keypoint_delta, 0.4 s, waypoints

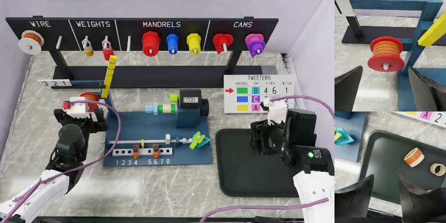R 304 760 297, -18 76 62, 96 -1 29, 47. L -243 786 408, -3 16 99, 100 0 3, 86. Camera 951, 2 89 46, 100 -3 0

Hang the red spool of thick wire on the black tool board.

R499500500505501500497500498 L500502515502504499502504500
